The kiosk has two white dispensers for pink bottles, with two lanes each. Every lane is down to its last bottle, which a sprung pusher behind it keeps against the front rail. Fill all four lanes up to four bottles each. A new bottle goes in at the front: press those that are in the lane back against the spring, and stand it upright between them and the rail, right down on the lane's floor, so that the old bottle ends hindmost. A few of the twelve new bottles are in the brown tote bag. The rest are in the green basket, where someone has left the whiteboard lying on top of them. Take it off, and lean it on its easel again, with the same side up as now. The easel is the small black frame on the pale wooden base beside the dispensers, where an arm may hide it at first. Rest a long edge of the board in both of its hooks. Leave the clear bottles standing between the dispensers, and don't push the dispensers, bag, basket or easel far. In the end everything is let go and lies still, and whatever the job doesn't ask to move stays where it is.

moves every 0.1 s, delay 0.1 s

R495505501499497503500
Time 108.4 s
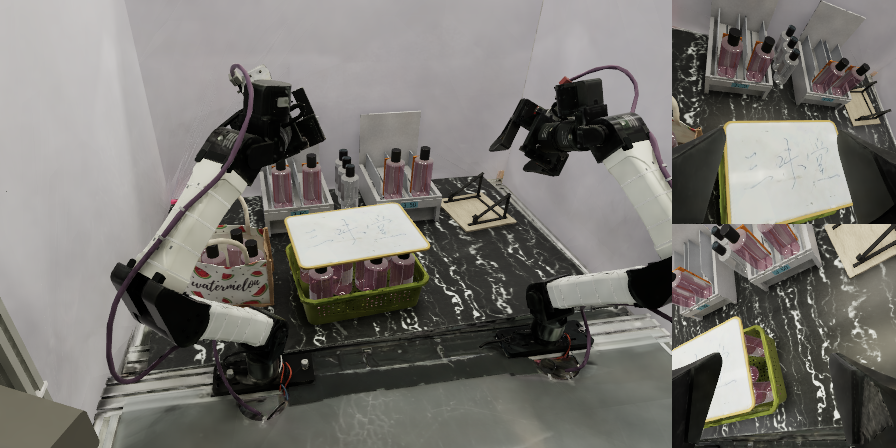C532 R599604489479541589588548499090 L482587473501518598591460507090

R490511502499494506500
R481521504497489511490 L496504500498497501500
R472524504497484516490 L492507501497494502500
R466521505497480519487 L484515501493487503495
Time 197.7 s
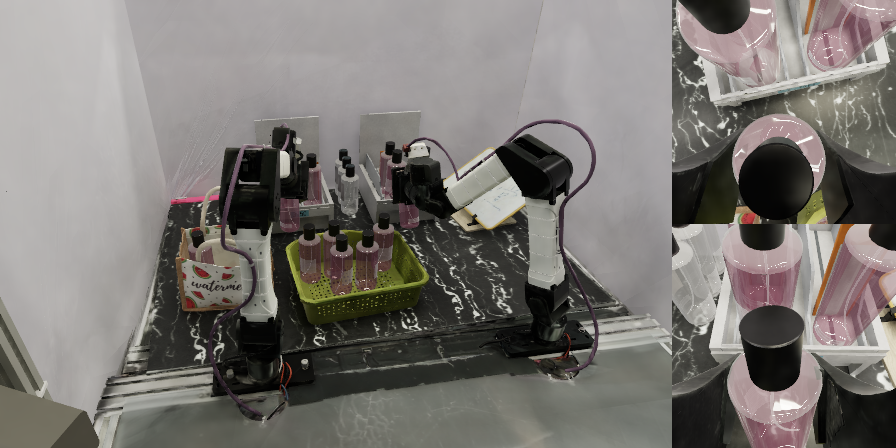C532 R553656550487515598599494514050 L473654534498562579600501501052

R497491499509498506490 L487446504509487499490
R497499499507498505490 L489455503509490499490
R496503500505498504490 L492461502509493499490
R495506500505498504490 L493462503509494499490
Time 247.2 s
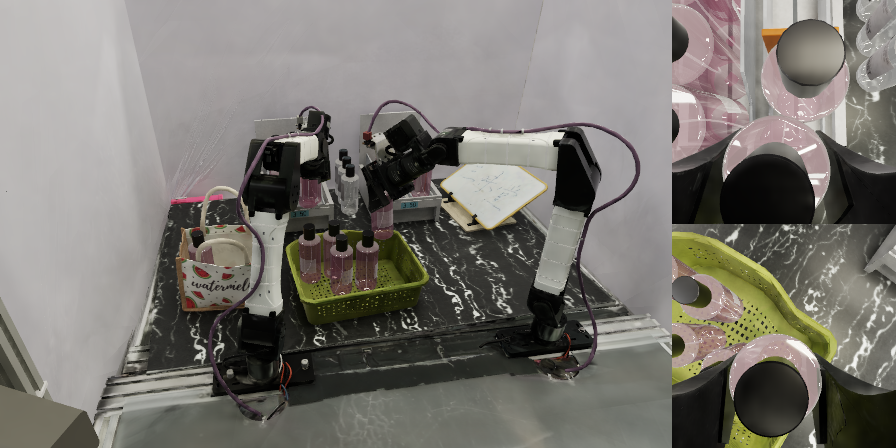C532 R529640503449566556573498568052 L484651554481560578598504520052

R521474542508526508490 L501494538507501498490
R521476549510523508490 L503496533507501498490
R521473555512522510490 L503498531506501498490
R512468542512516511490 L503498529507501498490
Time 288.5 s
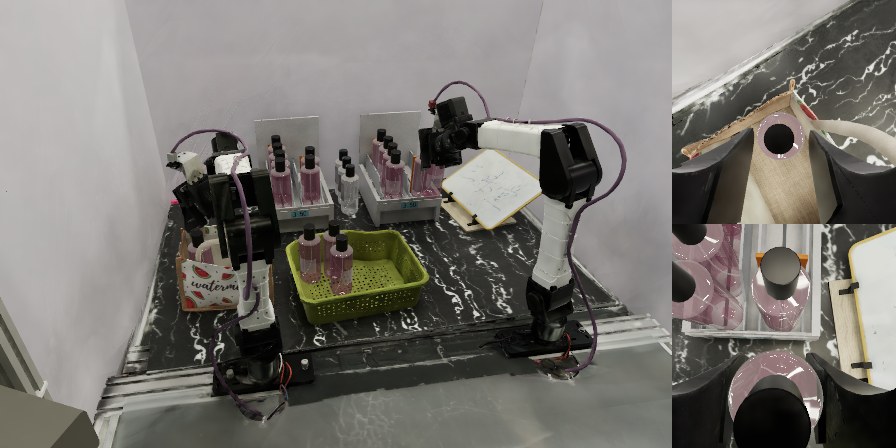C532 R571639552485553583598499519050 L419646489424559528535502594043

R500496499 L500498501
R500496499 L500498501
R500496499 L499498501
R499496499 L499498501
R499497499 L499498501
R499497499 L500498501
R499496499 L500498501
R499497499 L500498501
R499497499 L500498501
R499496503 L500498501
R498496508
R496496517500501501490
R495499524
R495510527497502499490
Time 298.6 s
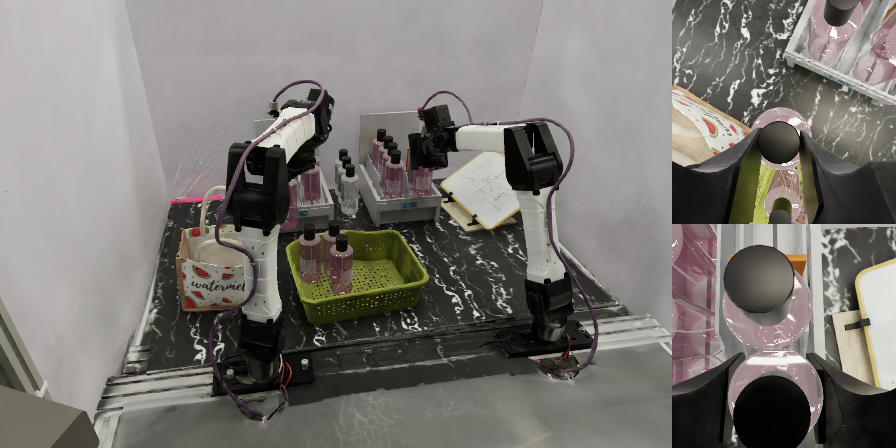C532 R568652574488555583599499514050 L472632520450563559579507561027

L499518527510499499490
L500512522511500498490
L500505521512500498490
L500502518511500498490
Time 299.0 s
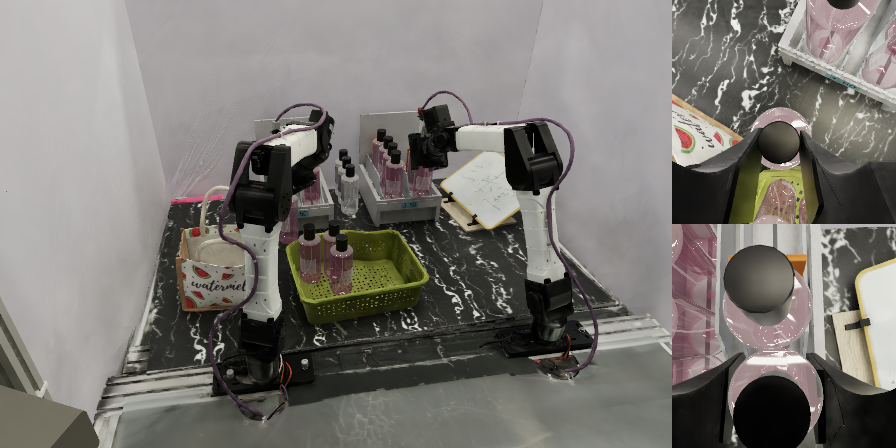C532 R568652574488555583599499514050 L472645523449564557579508561027

L500498516511500499490
L500494516511500499490
L499492515511500499490
L499489515510500499490
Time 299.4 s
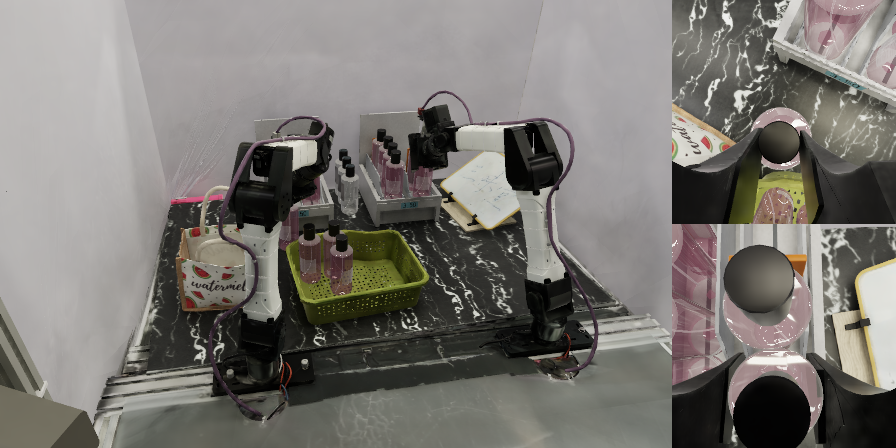C532 R568652574488555583599499514050 L472652524449564558579507561027

L499488515510500499490
L499487514510500499490
L499489513509500499490
L499489512508500499490
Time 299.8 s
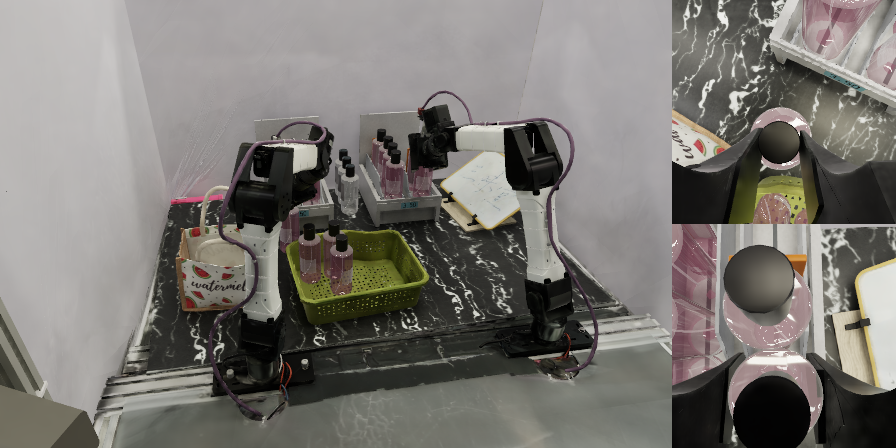C532 R568652574488555583599499514050 L472654524449563559579506561027

L499485513508500499490
L499483513509500499490
L499482513509500499490
L499483512508500500490
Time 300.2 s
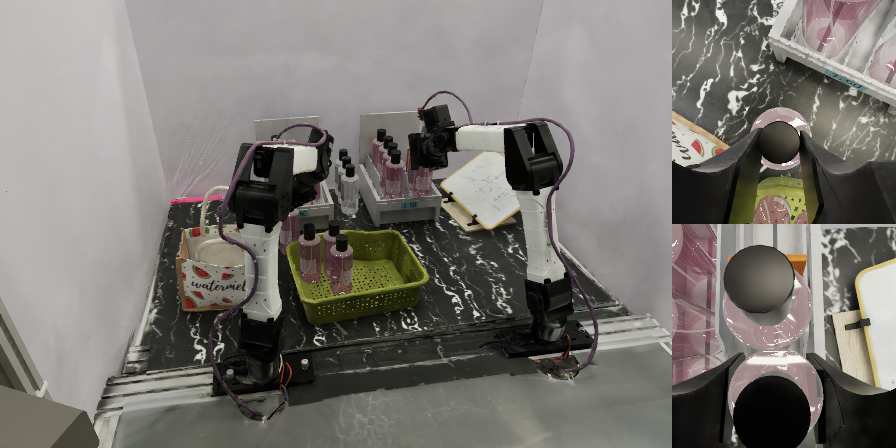C532 R568652574488555583599499514050 L472655524450563559579506561027

L499482512508500500490
L499482512508500500490
L499482511508500499490
L499484509506499500490
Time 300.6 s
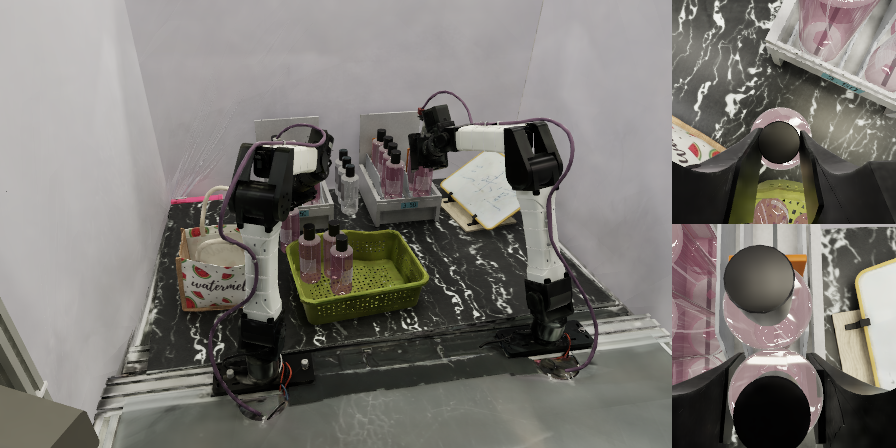C532 R568652574488555583599499514050 L472655526450562561579504561027

L499486506505499500490
L500488504504499500490
L500488503503499500490
L499489502
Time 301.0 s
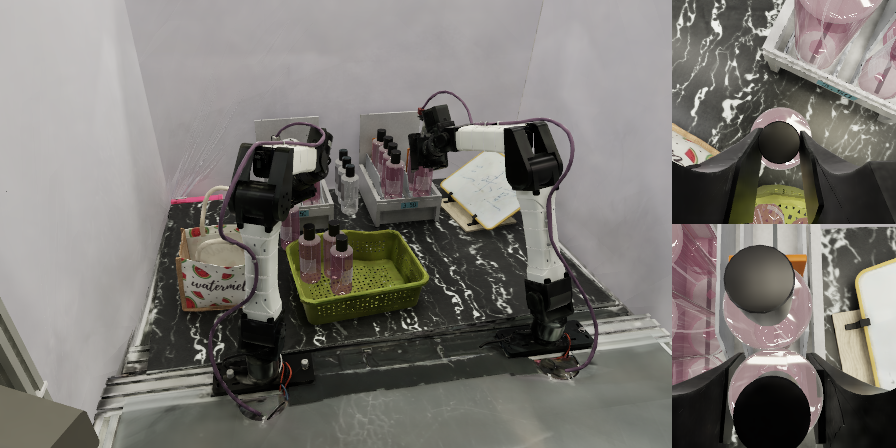C532 R568652574488555583599499514050 L472653527450560562579503561027

L499492501
L499496499
L498499497
L499499497
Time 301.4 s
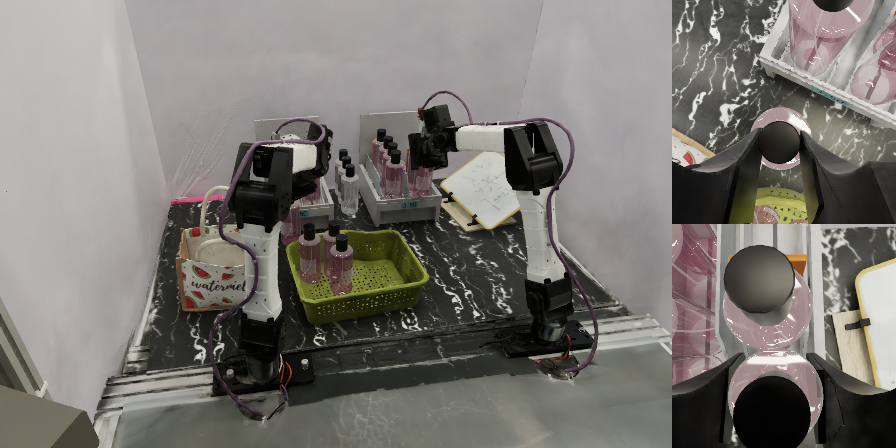C532 R568652574488555583599499514050 L472651528450559563579501561027

L499500497
L499500497
L500500498
hold
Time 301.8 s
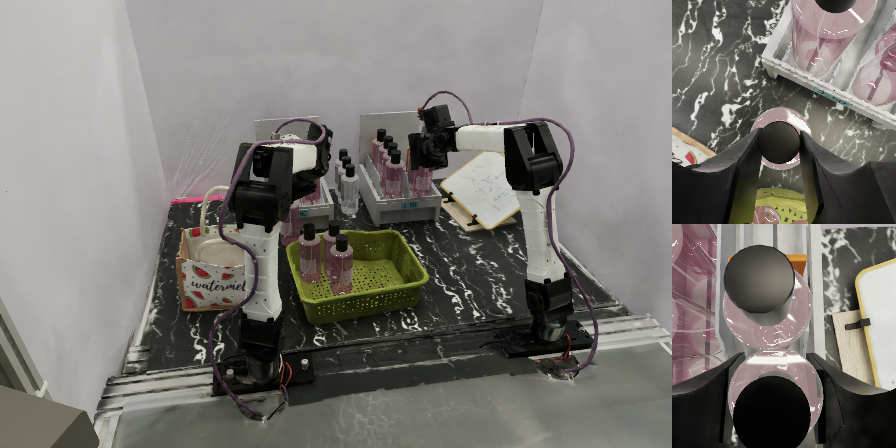C532 R568652574488555583599499514050 L472651528449559563579501562027

hold
hold
hold
hold
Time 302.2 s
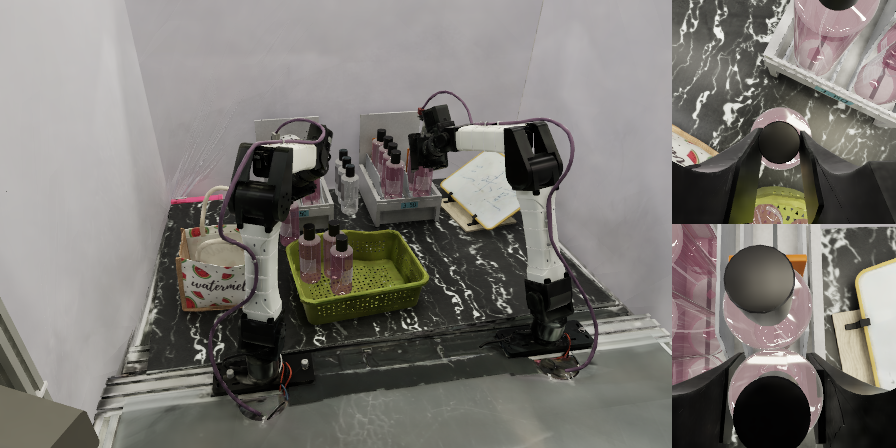C532 R568652574488555583599499514050 L471651527449559563579502562027

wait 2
L501503500
L500505500
L501510501
L501516502501500500490
L501521502
L501526502501500501490
L501525501
L501521502
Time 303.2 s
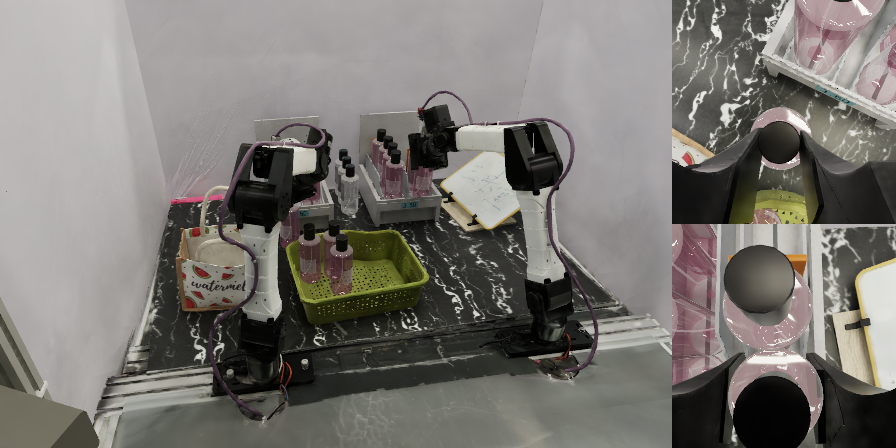C532 R568652574488555583599499514050 L471654528449558563578501562027

L500517503
L500515502
L500515501499500501540
L500516500499500501540
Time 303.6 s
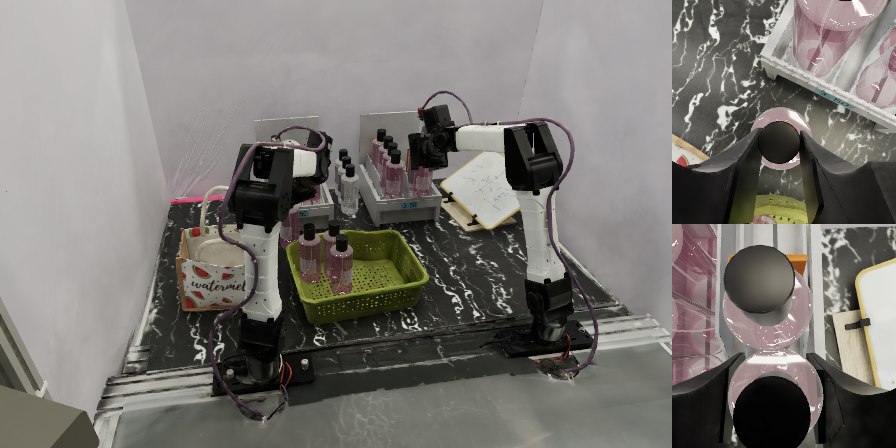C532 R568652574488555583599499514050 L471655528449557564578500562028

L500517499498501501536
L501521496496501501500
L501521494494502500500
L502518495494502500500
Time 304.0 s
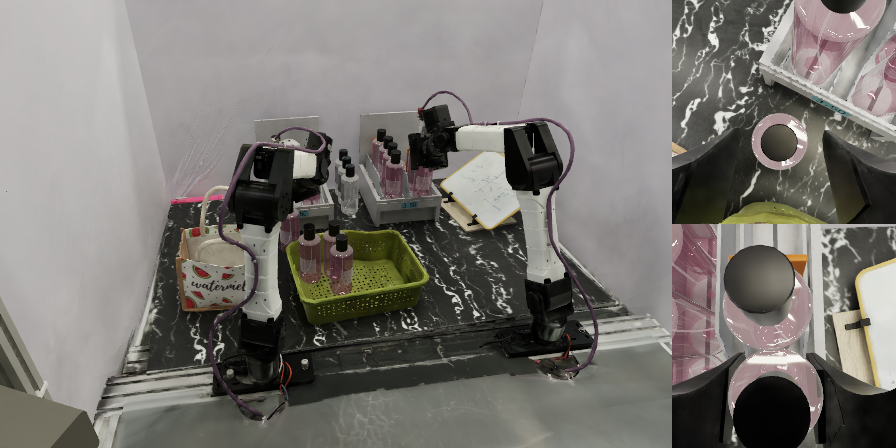C532 R568652574488555583599499514050 L471655529448555565577498563066

L502513498496502500500
L503511498496502500500
L502510499496502500500
L503508500497502500500
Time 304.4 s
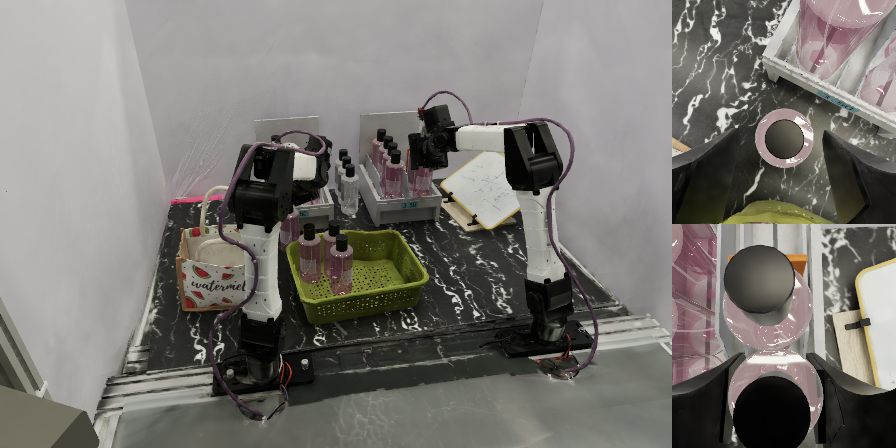C532 R568652574488555583599499514050 L471657528447555565577500563066

L502507500497501500500
L501510505500502499500
L500513511502502498500
L495524513502501498500
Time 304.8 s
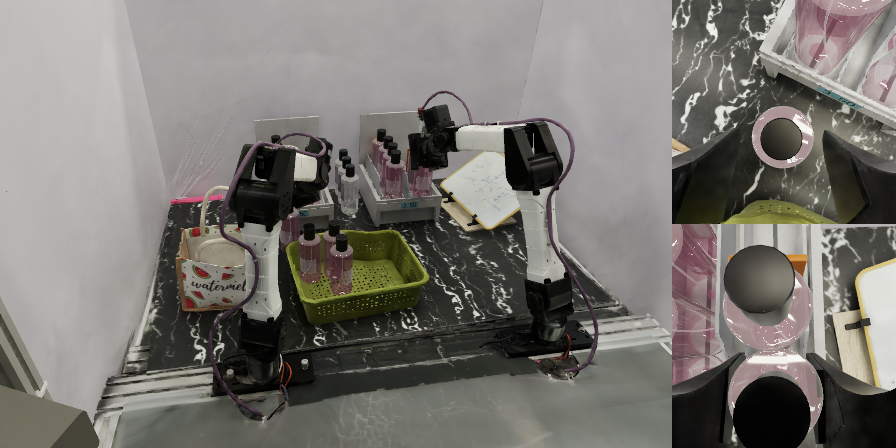C532 R568652574488555583599499514050 L471659529449557564578501562066

L491533515
L489532508500499499500
L489525503499498499500
L494508503
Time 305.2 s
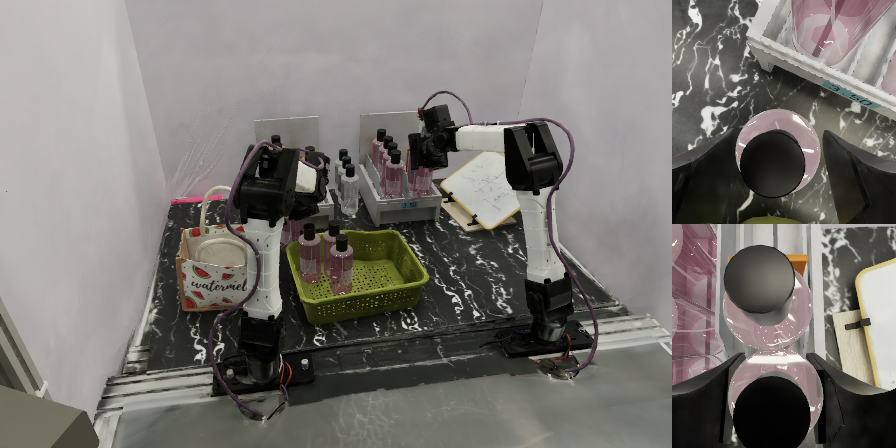C532 R568652574488555583599499514050 L470671530450560563579503561066

L496498504503499499500
L496496504503499499500
L496497503
L496497503502499500460
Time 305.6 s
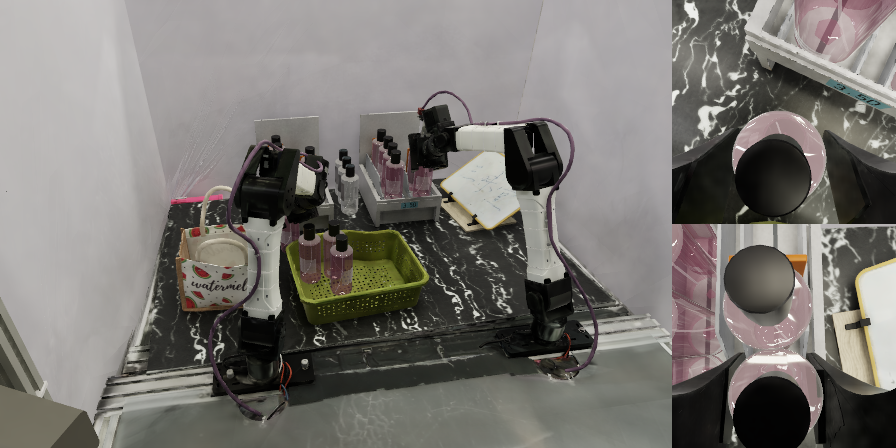C532 R568652574488555583599499514050 L470672530450560563579502561066

L495497502502499500460
L496497502502499500460
L496498501502499500460
L497497501501499500460
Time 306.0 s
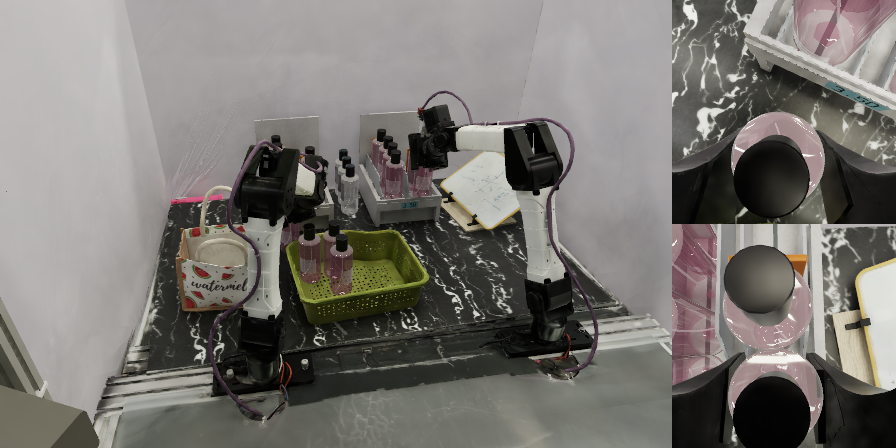C532 R568652574488555583599499514050 L470672531450559563579502561052

L497498500501499500460
L498498500
L499498500
L499498499
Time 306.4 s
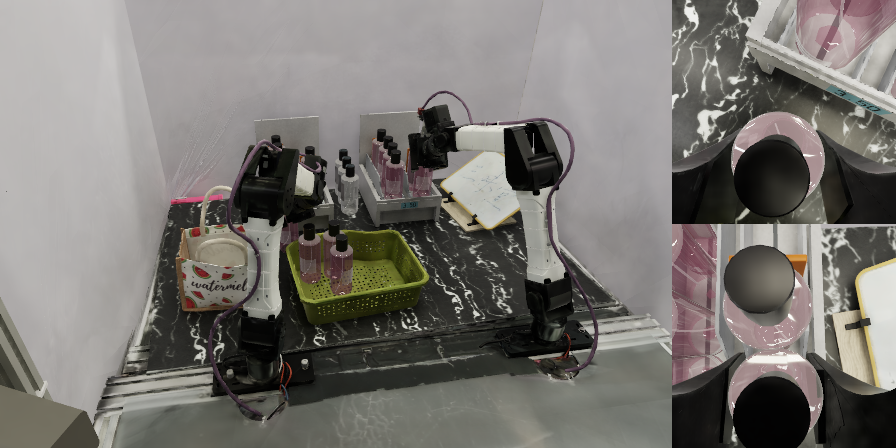C532 R568652574488555583599499514050 L469672531450559563579501561052

L500498499
L502488500
L504477501500501500490
L514459504501506501490
L524442507502510501490
L540427515505518500490
L536432516508516499490
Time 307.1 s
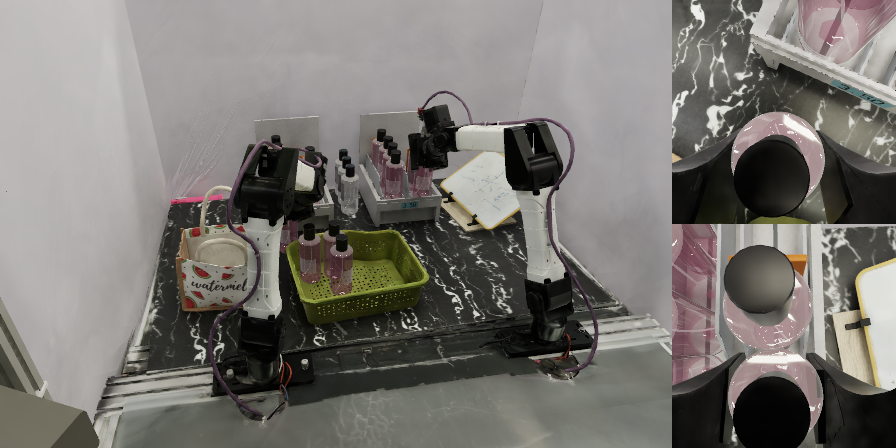C532 R568652574488555583599499514050 L470669530451562561581506559052

L545430517509520499490
L544434515509523500490
L547432517508527501490
L538440515509522500490
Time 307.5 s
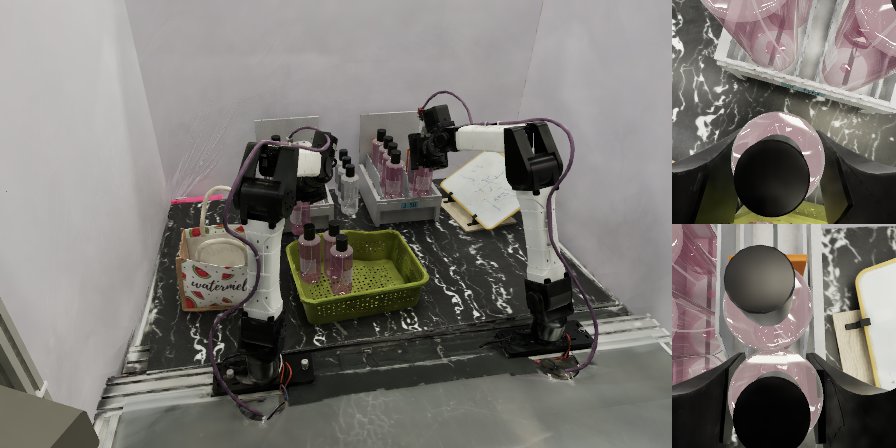C532 R568652574488555583599499514050 L480657534462561570590505544052

L530440515510522499490
L524441516511522498490
L519447516510520498490
L516450517511517497490
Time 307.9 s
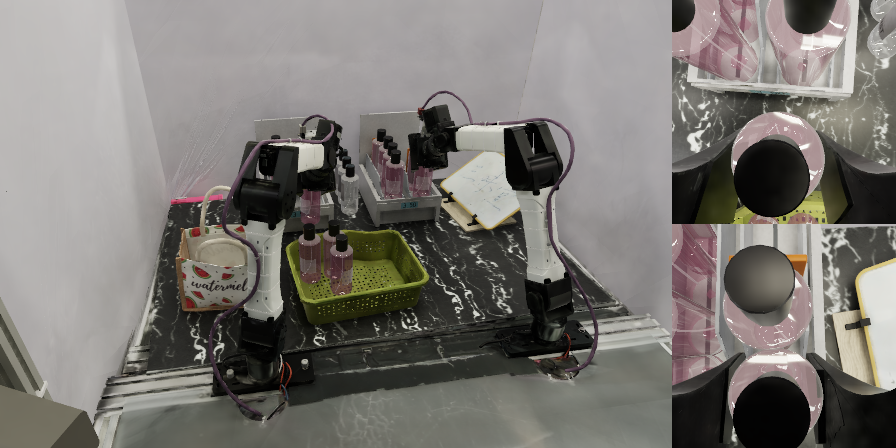C532 R568652574488555583599499514050 L487650536476561576596505526052

L509457514512511497490
L505462513512507497490
L506463512512505497490
L508463512512505497490
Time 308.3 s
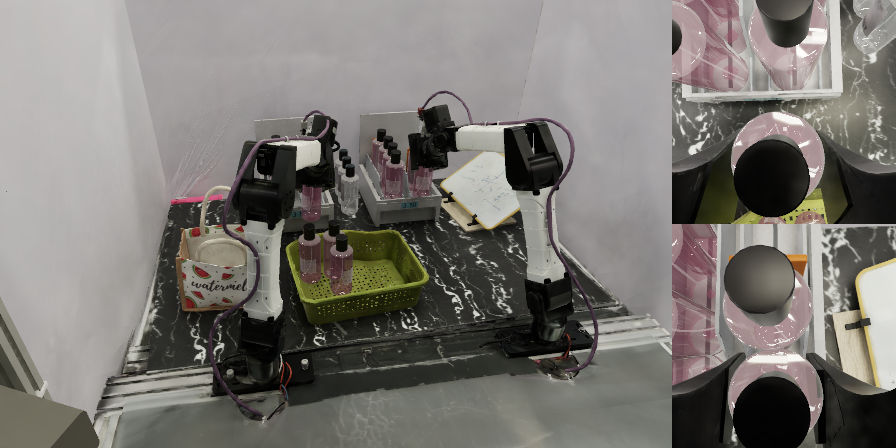C532 R568652574488555583599499514050 L487649538483561577598505518052

L508463511512504497490
L508463511512504497490
L508463511513503497490
L508463511513503497490
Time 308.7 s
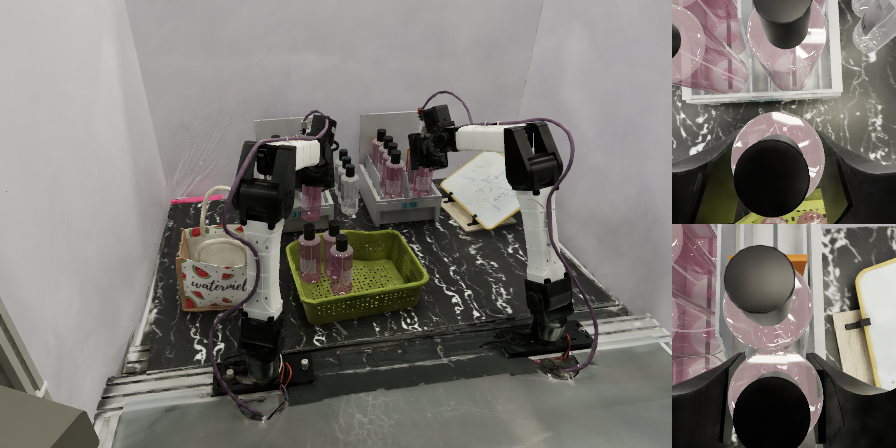C532 R568652574488555583599499514050 L487649538484561577599505516052

L508464510512502497490
L506470507510502497490
L505479506506501498490
L504489504503501499490
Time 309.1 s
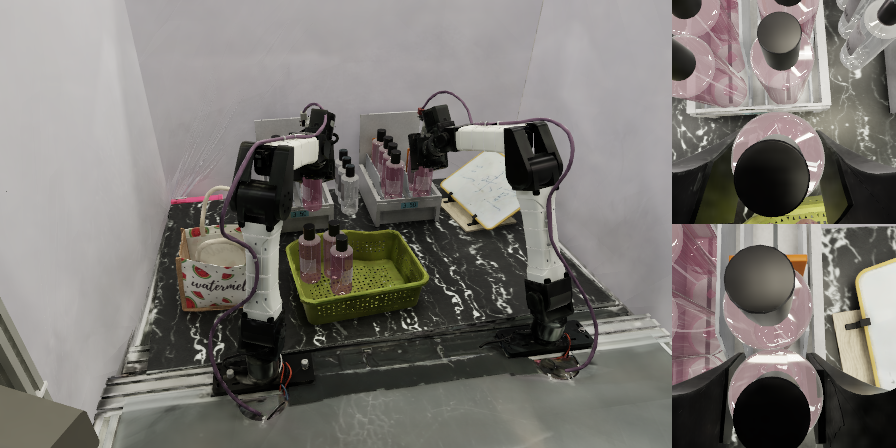C532 R568652574488555583599499514050 L488642540486555583599502515052

L503498502
L502504500
L500507499
L500507499
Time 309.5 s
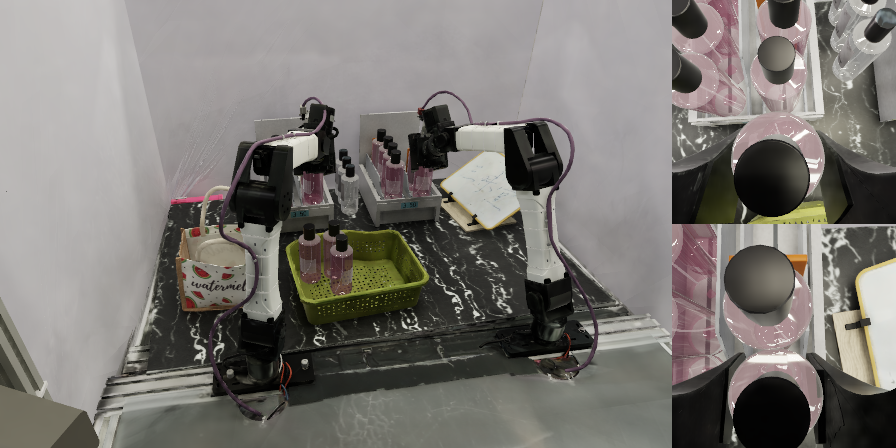C532 R568652574488555583599499514050 L489638541487552585599500515052

L499507499
L500506499
L500506499
L500506499
L499506499
L499506499
L500505500
L500505500
L500504501
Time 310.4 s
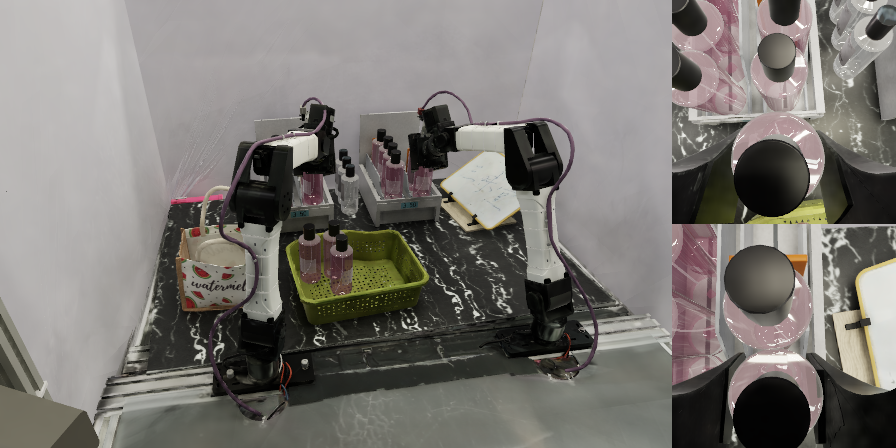C532 R568652574488555583599499514050 L489639541487552584599501515052

L500504501
L500503501
L501502501
hold
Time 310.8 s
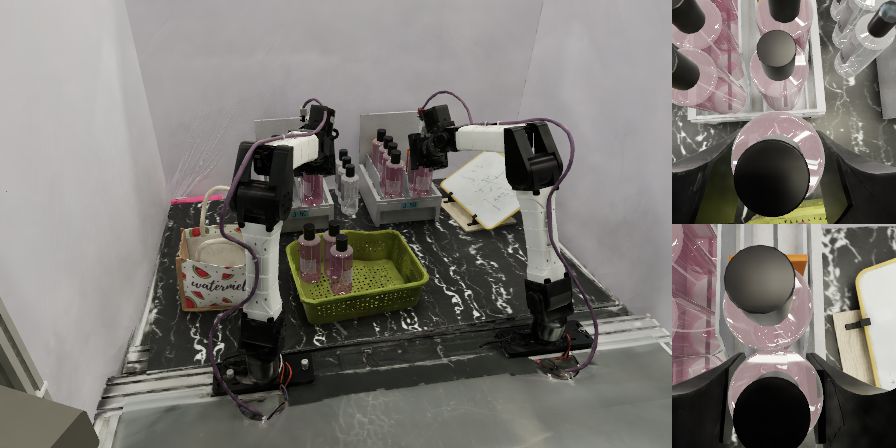C532 R568652574488555583599499514050 L489640541487553584599501515052

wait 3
L499500504
L498502509
L497504516500499499490
L496505521500498499490
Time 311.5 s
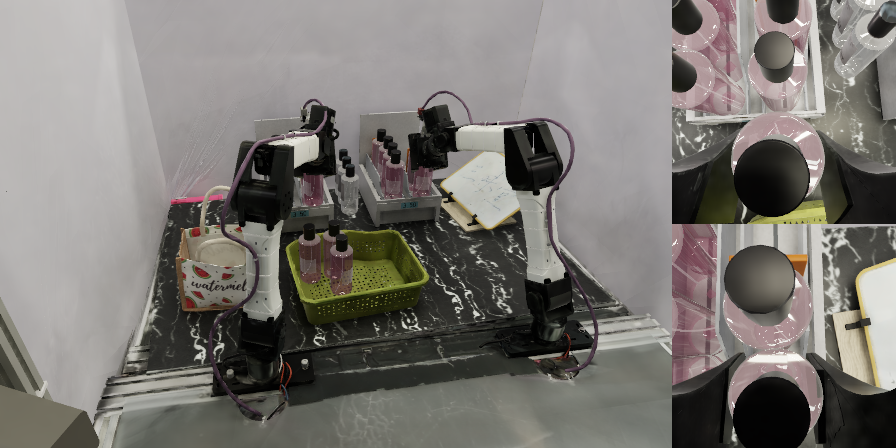C532 R568652574488555583599499514050 L489640542487554583599501515052

L492504523
L488503522501497500490
L485502524502496500490
L482501528504495500490
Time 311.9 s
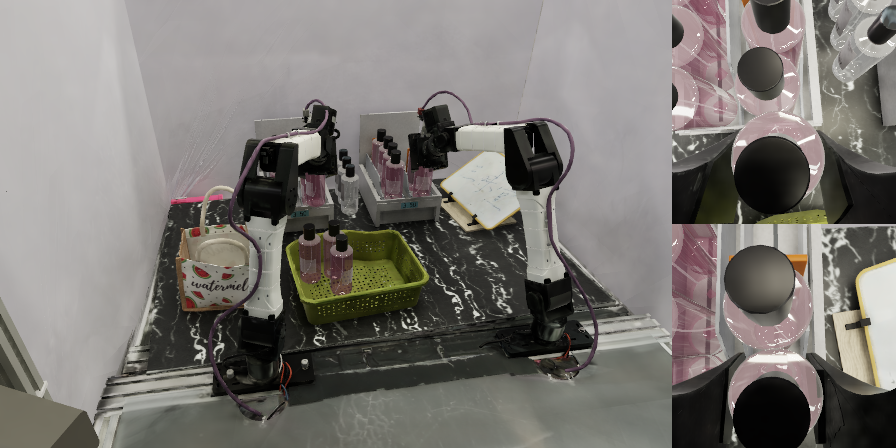C532 R568652574488555583599499514050 L490643547488556582599501514052

L480502533504494500490
L479504534505493501490
L479503536505493501490
L477502536505493501490
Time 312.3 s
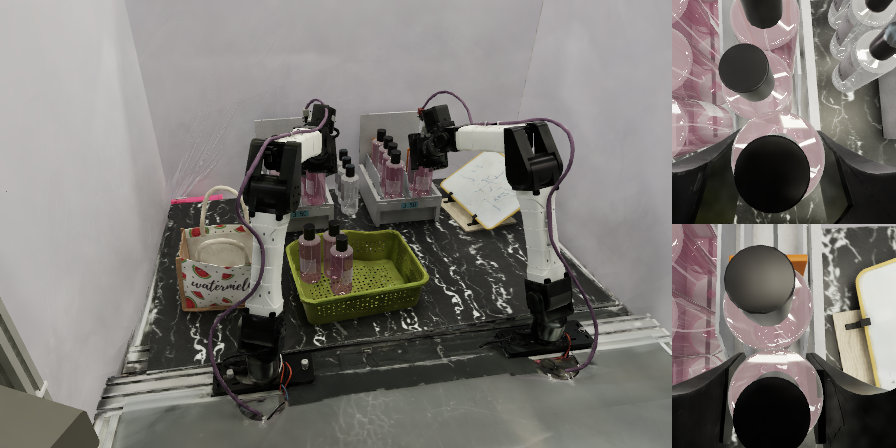C532 R568652574488555583599499514050 L490646554488558581599500514052

L477501536506493501490
L476501535506493501490
L476503530506493501490
L476506527505493502490
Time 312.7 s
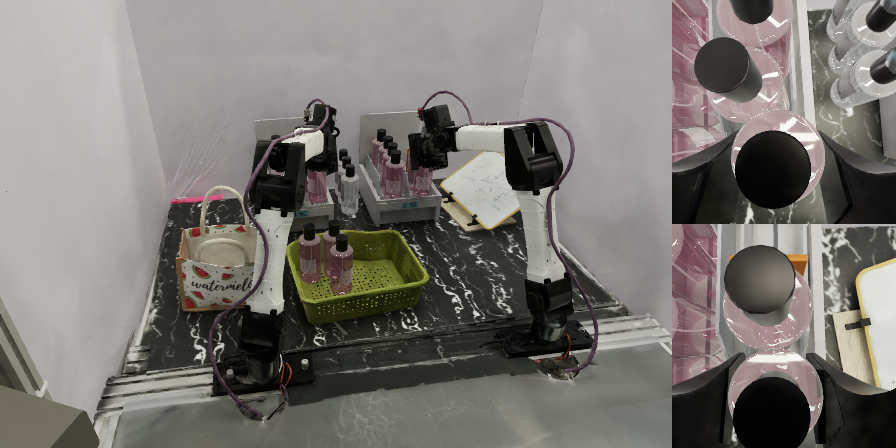C532 R568652574488555583599499514050 L490648561488558581599500515052

L478511522506494501490
L480515517506494501490
L482516510506494501490
L484516505505495501490
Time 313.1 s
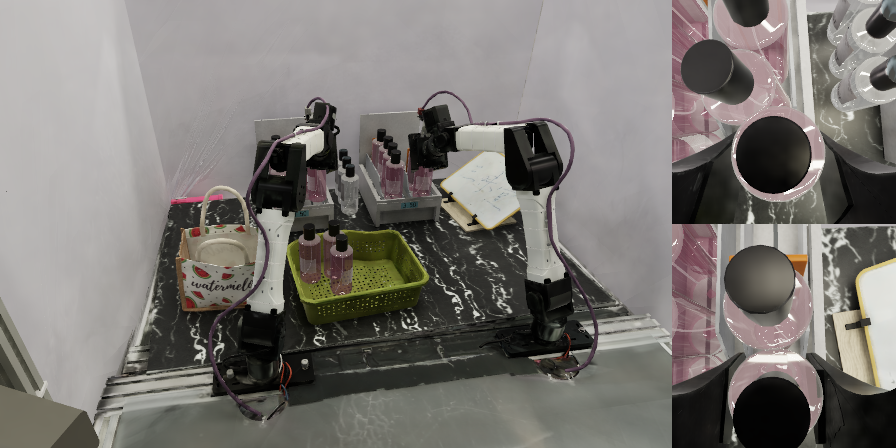C532 R568652574488555583599499514050 L490648562488557581599501514052

L484516501504495500490
L486517498502495500490
L486517497500495500490
L487517494499495500490
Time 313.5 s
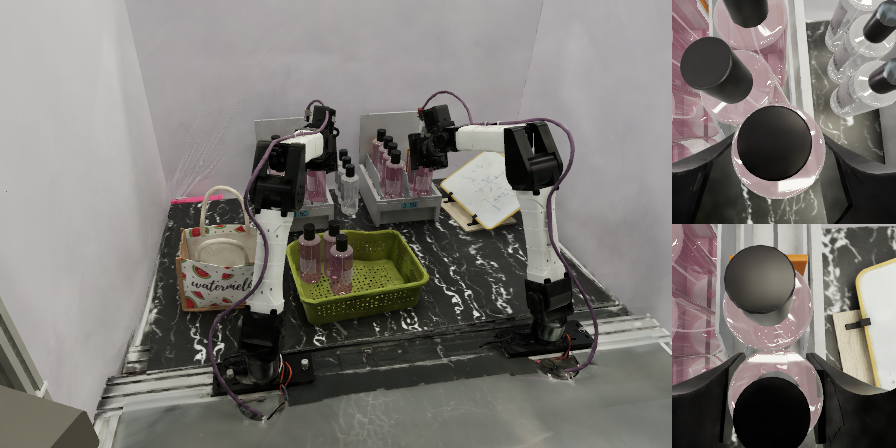C532 R568652574488555583599499514050 L490648563488554583599500514052

L488516492499495500490
L489515490499495500490
L489515491498495500490
L489515492498495500490
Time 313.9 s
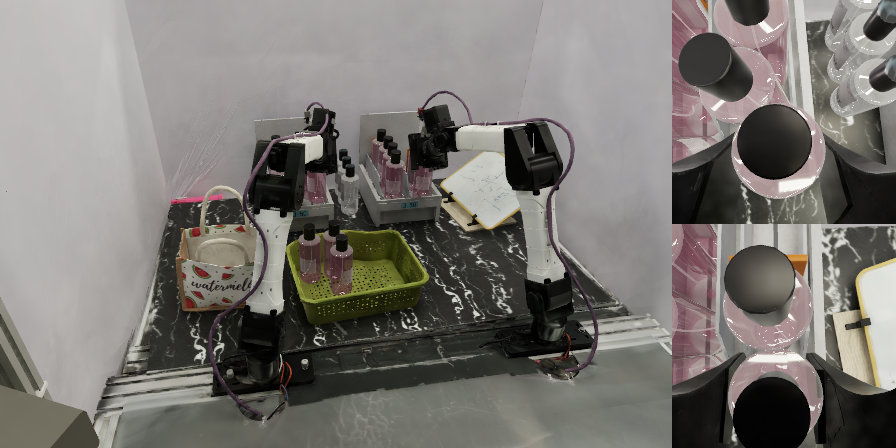C532 R568652574488555583599499514050 L490649562489553584599500513051

L489515492497495500490
L489515492497495500490
L489515492497495501490
L489515492497495500490
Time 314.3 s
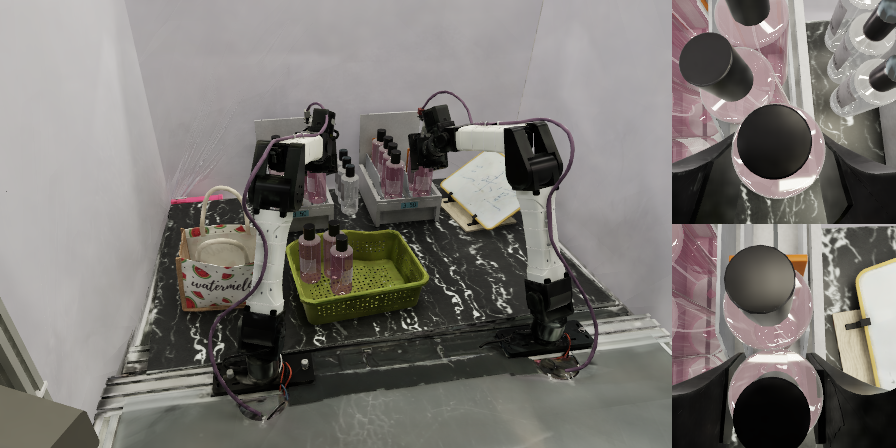C532 R568652574488555583599499514050 L490649562489553584599500513051

L490515492497495501490
L490514493496496501490
L491514494495496501490
L491514494495497502490
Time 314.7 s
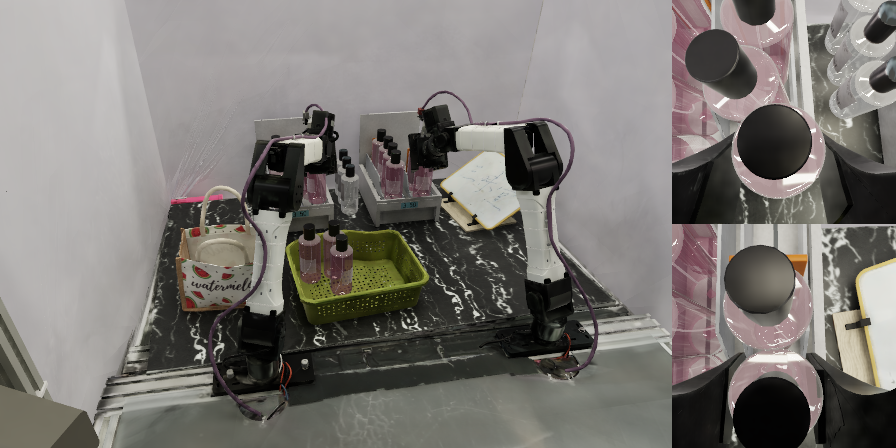C532 R568652574488555583599499514050 L490649561488551585599498515051

L492514494495497502490
L492513495495498502490
L492514495495498502490
L492513495495498502490
